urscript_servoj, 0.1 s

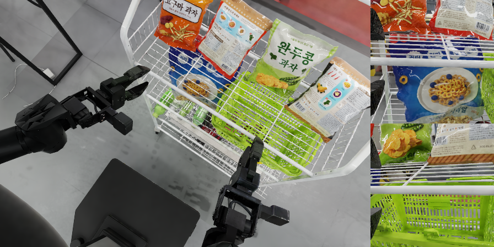R joints 26 -22 5 -107 -113 -1 -6, 423 -263 32, 90 14 -42, -42 1 -91, 53. L joints 15 26 -27 -109 -67 22 -11, 441 137 31, 88 -21 -42, -43 2 -90, 54. Camera 191 -163 749, 24 15 -96, 52 -85 0
servoj([0.4552, -0.3754, 0.0816, -1.8732, -1.9675, -0.0249, -0.1104]) # right
rq_move(115) # right
servoj([0.2640, 0.4487, -0.4787, -1.9025, -1.1646, 0.3900, -0.1851]) # left
rq_move(114) # left

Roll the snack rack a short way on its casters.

servoj([0.3913, -0.3600, 0.1093, -1.8046, -1.9580, -0.0219, -0.1001]) # right
rq_move(118) # right
servoj([0.2091, 0.4256, -0.4874, -1.8311, -1.1494, 0.3691, -0.1717]) # left
rq_move(118) # left
